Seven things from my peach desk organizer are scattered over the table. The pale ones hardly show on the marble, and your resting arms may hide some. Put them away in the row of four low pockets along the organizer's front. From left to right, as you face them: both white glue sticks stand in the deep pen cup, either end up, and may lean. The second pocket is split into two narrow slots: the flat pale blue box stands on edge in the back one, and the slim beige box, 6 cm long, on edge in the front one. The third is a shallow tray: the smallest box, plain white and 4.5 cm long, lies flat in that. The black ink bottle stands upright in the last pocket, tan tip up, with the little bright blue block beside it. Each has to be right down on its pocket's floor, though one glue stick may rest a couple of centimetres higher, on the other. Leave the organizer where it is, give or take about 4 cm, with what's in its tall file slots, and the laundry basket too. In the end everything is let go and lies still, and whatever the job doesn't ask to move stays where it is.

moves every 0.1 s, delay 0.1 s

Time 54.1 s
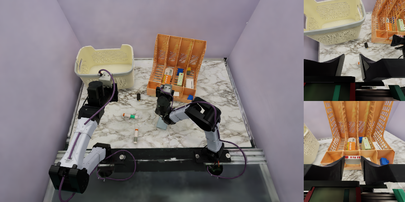C560 R526709397525499597597501475052 L447684374513544589599500486053

R498521507498498497500
R498517506498498498500
R497514504
R496510503
R496509502
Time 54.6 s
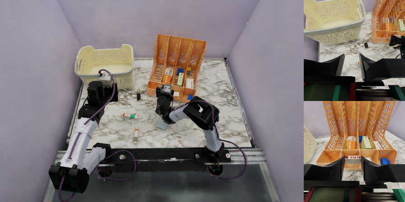C560 R526712399525500597597498475052 L447684374513544589599500486053

R496509502
R497508501
R498505501
R499502501
hold
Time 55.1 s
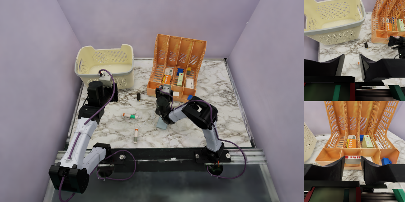C560 R525715399523501597597497477052 L447684374513544589599500486053

hold
hold
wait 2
R500503500
R500506500
R500510500
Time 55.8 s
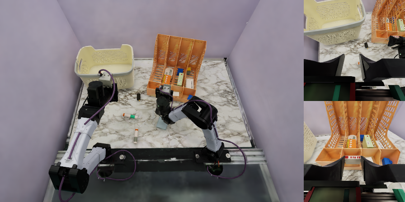C560 R525715400523501597597497477052 L447684374513544589599500486053

R500511499
R501507499
R501506499
R501506499
R501507499
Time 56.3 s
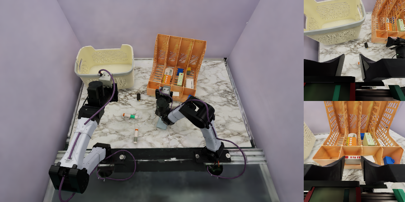C560 R525718400523501597597497477052 L447684374513544589599500486053

R501509499
R501508499
R501505499
R501503499
hold
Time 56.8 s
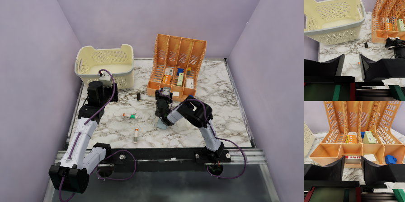C560 R525721400523501597597497477052 L447684374513544589599500486053

hold
R501500499500500500514
R501501499500500499512
R501501499500500499509
R501502499
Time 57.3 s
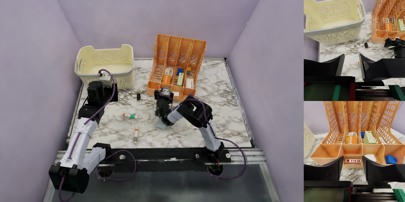C560 R525721400523501597597499477064 L447684374513544589599500486053

R502503499
R502503499
R502503499
R502503499
R501503499
R501502499
R501502499
R501501499
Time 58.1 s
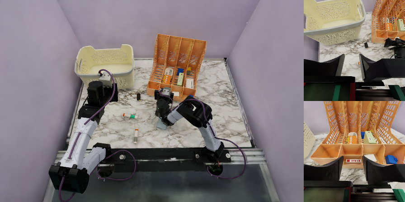C560 R525721400523500597597499477064 L447684374513544589599500486053

hold
hold
hold
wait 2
R500492499 L514504498494501501533
R500483498 L528508495488502503533
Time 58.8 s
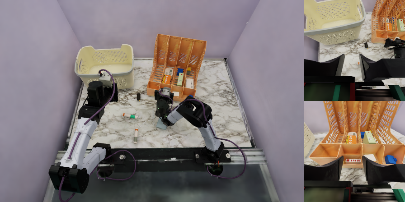C560 R525721400523501597597498477064 L447684374513544589599500486057

R499475492 L540513492483502504525
R497466486 L543515490480502504500
R496462484 L533518488480498505500
R503466479498498502500 L530519487480497505500
R511474476495497501500 L531520486480497506500
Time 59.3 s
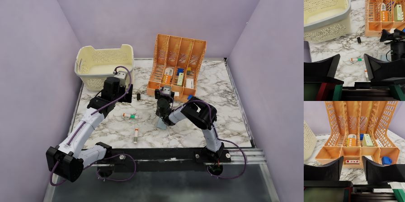C560 R526716398522501597597497478064 L462689373517558580598500479085

R518480475493496500500 L531519486481498506500
R525482478492493502489 L531519486480498506500
R530488480490490502489 L531519485480498506500
R534494482489488502491 L531518485481498506500
R537495484488488502500 L533519484480498506500
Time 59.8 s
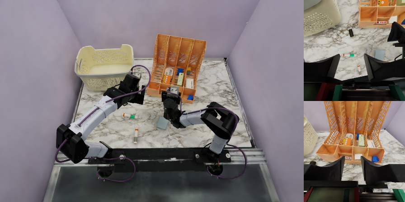C560 R535707388515509598599494485054 L478697370514576563597501477085

R536498484487487502500 L532519483480499507500
R533501483486486501500 L532518484480499507500
R533502481485485501500 L532520482479500507500
R533503480484484501500 L533521479478500506500
R532505479484484501500 L534521478478501506500
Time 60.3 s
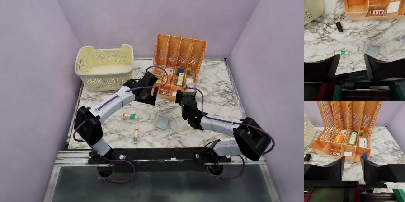C560 R552703383504520598600495497053 L493704369510588546597502476085

R531505478483483501500 L535521476477501506500
R529506476482482500500 L535521475477502506500
R527506476482482498500 L533520475477502507500
R518507479485483499500 L531520473477502507500
R507504484489484500500 L528518473477502507500
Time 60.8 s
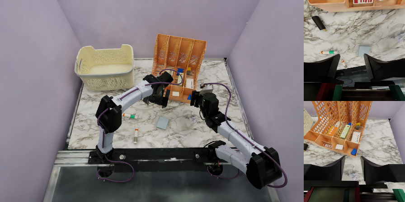C560 R570702377493536593600498508053 L509712367507596526597500474085

R499498489493486501500 L523515473479502507500
R497492493497489501500 L516512473481501507500
R496486497500492501500 L508511475484501507500
R495482501503495501500 L503509476486501506500
R495480503504496501500 L500509478488501506500
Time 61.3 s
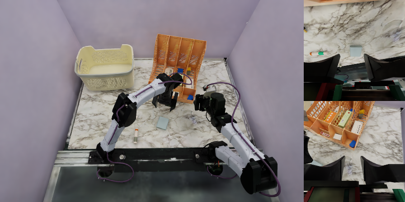C560 R573708372484548586598499519053 L520719365505599511596498473085

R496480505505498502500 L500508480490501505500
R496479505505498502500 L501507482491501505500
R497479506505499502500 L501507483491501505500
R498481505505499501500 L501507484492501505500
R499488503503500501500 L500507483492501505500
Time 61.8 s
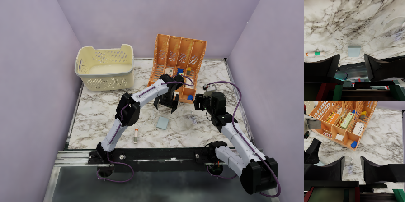C560 R572705373481546587598500521053 L522722363504600506596498472085

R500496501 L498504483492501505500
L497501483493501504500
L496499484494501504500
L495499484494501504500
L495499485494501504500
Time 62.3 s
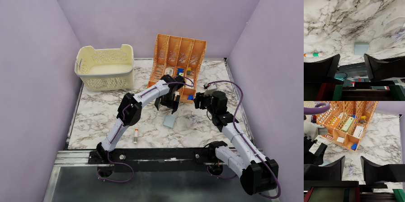C560 R572702373481544588598500522053 L523724363503600504596498472085

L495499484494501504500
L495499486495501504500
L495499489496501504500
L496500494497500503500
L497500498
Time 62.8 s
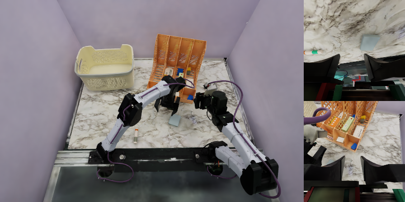C560 R572703373481544588598500522053 L523724359500600500596500471085

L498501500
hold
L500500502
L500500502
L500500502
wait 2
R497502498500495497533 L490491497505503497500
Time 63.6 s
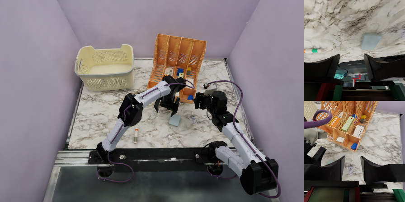C560 R572703373481544588598500522053 L522724358499600498596501471085

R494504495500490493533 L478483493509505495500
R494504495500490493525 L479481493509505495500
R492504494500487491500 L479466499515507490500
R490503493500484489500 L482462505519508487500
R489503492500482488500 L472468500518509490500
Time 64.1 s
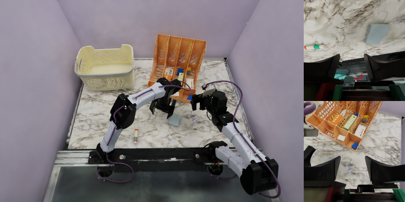C560 R571704372476546586596495529085 L515720353501600502595499469085

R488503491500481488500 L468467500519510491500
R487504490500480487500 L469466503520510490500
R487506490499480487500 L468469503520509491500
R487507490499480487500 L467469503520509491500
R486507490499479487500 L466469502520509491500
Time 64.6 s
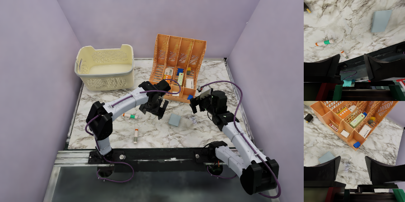C560 R568704370467550580587484546085 L502709348512598517591496459085

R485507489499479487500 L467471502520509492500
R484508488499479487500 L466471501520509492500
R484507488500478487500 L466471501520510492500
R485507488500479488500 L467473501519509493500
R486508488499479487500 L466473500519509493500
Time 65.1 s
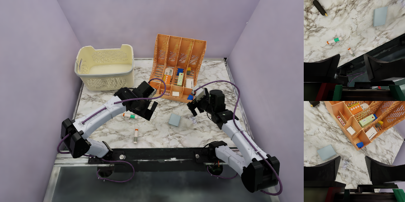C560 R565706368459556572573473563085 L489698344525591533586494450085

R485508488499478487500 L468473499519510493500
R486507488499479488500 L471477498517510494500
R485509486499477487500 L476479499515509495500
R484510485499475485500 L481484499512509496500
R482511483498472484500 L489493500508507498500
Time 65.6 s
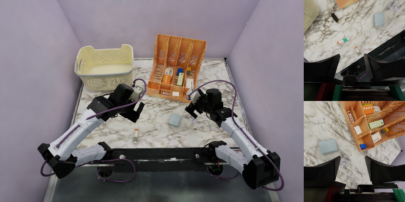C560 R561708365453563562554465576085 L476687342535581547582498443085

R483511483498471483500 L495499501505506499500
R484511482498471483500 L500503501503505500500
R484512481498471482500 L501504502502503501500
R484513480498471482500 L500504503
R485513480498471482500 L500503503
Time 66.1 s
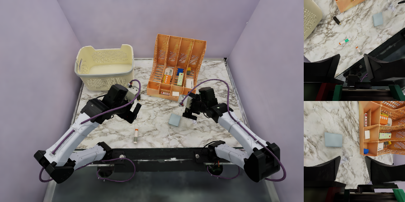C560 R555710361449573546521459589085 L474685342538578549580499440085

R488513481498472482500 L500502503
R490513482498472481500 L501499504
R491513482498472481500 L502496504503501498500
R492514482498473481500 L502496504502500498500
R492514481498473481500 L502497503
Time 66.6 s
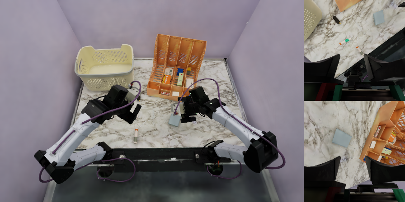C560 R549713357452583528484460590085 L474686342538579549579500438085

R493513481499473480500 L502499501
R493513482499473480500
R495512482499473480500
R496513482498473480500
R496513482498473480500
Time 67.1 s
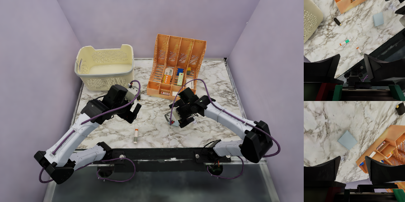C560 R543716353462591515451467580085 L474686342539578550579500438085

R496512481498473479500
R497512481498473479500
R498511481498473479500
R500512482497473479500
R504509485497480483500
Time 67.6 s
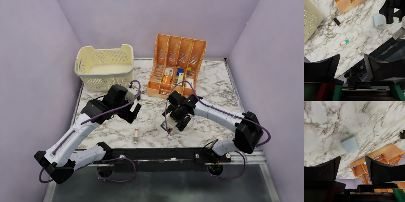C560 R538719349478597506424479561085 L474686342539578550579500438085

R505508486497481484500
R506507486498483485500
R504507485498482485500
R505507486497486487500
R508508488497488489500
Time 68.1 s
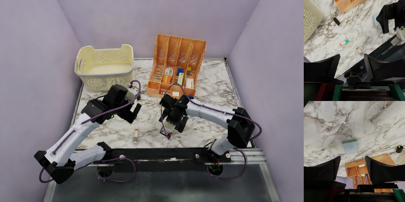C560 R535721346490599502411490545085 L474686342539578549579500438085

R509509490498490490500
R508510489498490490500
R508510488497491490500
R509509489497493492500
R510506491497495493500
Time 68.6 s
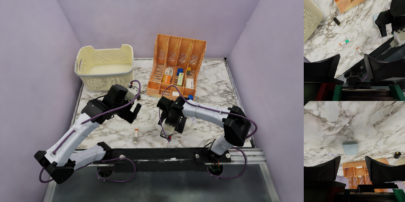C560 R534723346495600501407495537085 L474686342539578549579500439085

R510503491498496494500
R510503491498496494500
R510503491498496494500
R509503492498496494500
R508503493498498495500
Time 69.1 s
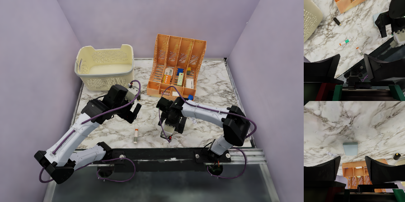C560 R534723345497600501406497535085 L474686342539578549579500439085

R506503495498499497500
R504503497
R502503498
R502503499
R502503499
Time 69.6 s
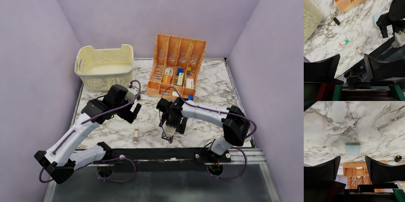C560 R536723344500600500406500533085 L474686342539578549579500439085

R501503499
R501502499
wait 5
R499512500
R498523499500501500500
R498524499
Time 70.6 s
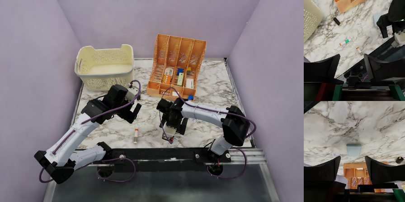C560 R537726343502600498406502533085 L474686342539578549579500439085

R494523502
R490518504503502503500
R490517504503502504500
R491515504503502503500
R491512503502502503500
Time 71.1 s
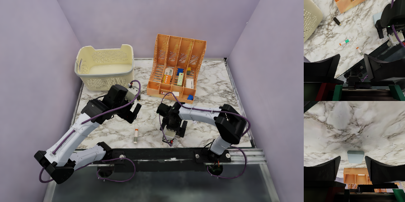C560 R538734342504600497406505533085 L474686342539578549579500439085

R491509504502502503500
R492509503502502503500
R494509502502502503500
R495509502502502502500
R494507502502501502500
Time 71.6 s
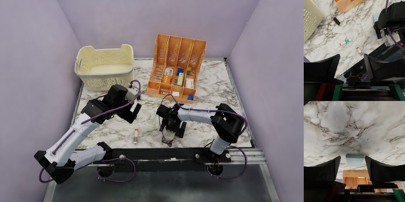C560 R537738342503600497406504534085 L474686342539578549579500439085

R493505502502501502500
R494503502502501502500
R494502502501501502500
R495501501
R495501501
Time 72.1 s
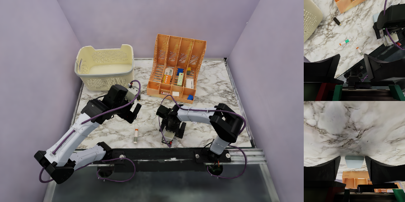C560 R537740342503600498406503534085 L474686342539578549579500439085

R495501501
R496501501
R496501501
R497501501
R498501501
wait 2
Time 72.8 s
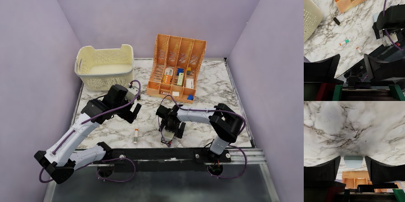C560 R536740343501600499406502534085 L474686342539578549579500439085

hold
R500500500500500500494
R500500500500500500494
R500500500500500500488
R502500499500500500488
R502500499500500499488
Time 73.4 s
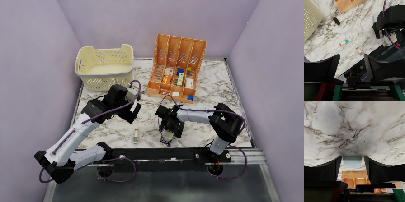C560 R535740343500600500406500534075 L474686342539578549579500439085

R503500498499500499488
R503500498499500499488
R503499498499500499489
R503499498500500499493
R503499498500500499495
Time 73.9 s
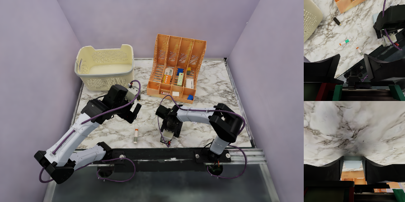C560 R535740343500600500406500534060 L474686342539578549579500439085

R503499498500500499495
R503500498499500499495
R502500498499500499505
R503500498
R503500498
R503499499
R503500499
R503500498
R502500499
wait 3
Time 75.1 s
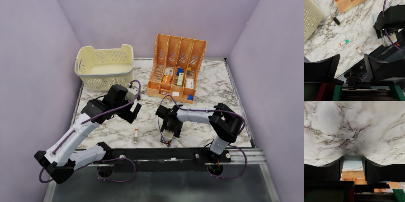C560 R535740343501600500406501534060 L474686342539578549579500439085

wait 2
R500487500500501501500
R500475500
R498468504502505505500
R489462512505509512500
R480465521509514520500
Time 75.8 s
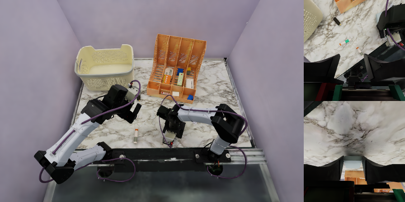C560 R540737340506600496407507535060 L474686342539578549579500439085

R476470525510518524500
R475476527511521526500
R474480527511522528500
R474483527511522529500
R472481529512522530500
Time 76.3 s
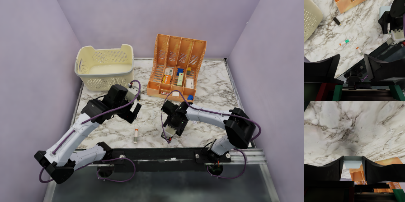C560 R539730344490599503416490554060 L474686342539578549579500439085

R470479532513522530500
R469477533514522531500
R469475534514522531500
R470474534514522532500
R469471535515522532500
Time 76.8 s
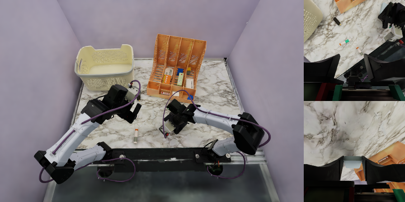C560 R538729348472595516437469571060 L474686342539578549579500439085

R469470536515523533500
R469468537516523533500
R470466539517524533500
R472463540518524532500
R473461541518524532500
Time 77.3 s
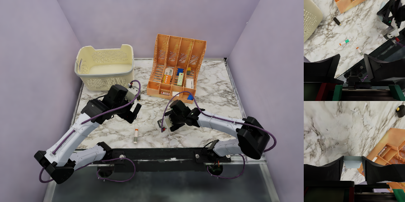C560 R535728353458585531465453581060 L474686342539578549579500439085

R474458541519525533500
R474457541519525533500
R475455540520525533500
R475453541520525534500
R476452539520525534500
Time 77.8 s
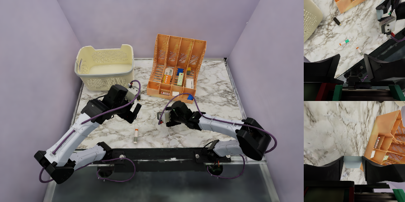C560 R533726359453572551498442581060 L474686342539578549579500439085

R476453538520525534500
R477454537519525533500
R478455536519525533500
R480454535519525534500
R482452534520526534500
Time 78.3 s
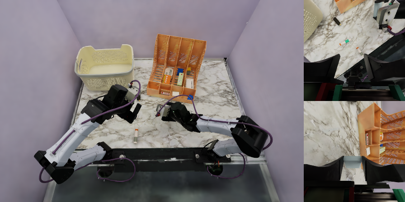C560 R530723367456556570531436571060 L474686342539578549579500439085

R483449533520526535500
R484446532519526535500
R485445532519526535500
R485444532520526536500
R484442532521526537500
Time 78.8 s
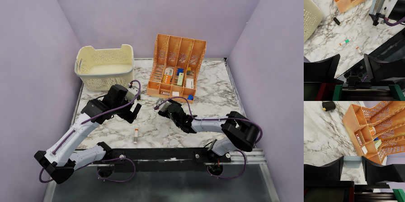C560 R528720372467541585559439553060 L474686342539578549579500439085

R482439532521526538500
R483438531521527538500
R484438530521527538500
R486441528521527538500
R489445526520526538500
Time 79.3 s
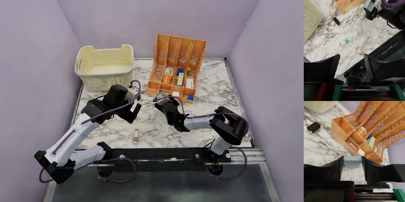C560 R525714380484525596582449527060 L474686342539578549579500439085

R491447525520526537500
R491448524519526537500
R491449522519526537500
R492452520518526537500
R494461516517521532500
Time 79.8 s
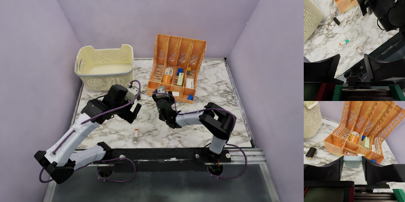C560 R523708387506511599595468498060 L474686342539578549579500439085

R496471512515517528500
R497478508513513523500
R496477506511509520500
R494472506511506519500
R493470505511505518500
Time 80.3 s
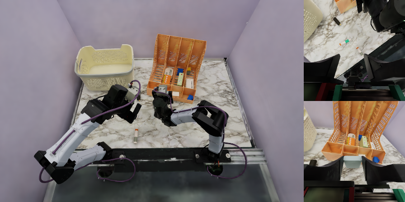C560 R523707390520507598596480481060 L474686342539578549579500439085

R492470505511504517500
R492471505510503516500
R492474505509502515500
R495482503507501511500
R497488502505501508500
